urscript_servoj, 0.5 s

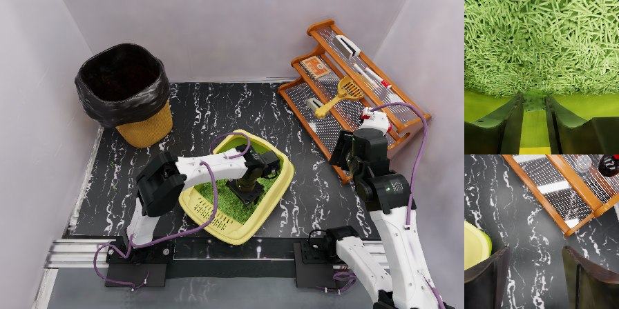R joints 11 41 59 -52 18 14, 221 -310 273, 83 -18 -53, -22 -98 0, 55. L joints -62 117 90 -66 -2 -105, 152 -47 61, 1 5 -100, 68 -73 -3, 24. Camera -185 3 956, 50 1 -86, 1 -100 -1
servoj([0.1853, 0.7226, 1.0214, -0.9059, 0.3170, 0.2442]) # right
rq_move(91) # right
servoj([-1.0903, 2.0355, 1.5795, -1.1604, -0.0409, -1.8353]) # left
rq_move(185) # left

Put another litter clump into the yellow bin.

servoj([-1.1108, 2.0056, 1.5821, -1.1882, -0.1007, -1.7940]) # left
rq_move(205) # left
